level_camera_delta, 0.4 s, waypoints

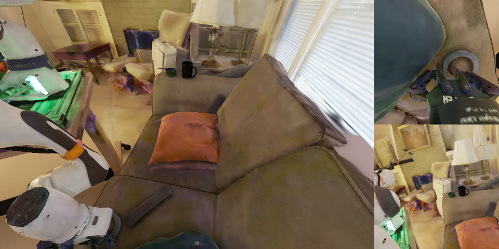R -281 649 87, 11 99 -2, -75 10 66, 43. Camera 685, 1 68 74, 100 -1 0

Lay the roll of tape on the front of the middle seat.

R501477501499501500501
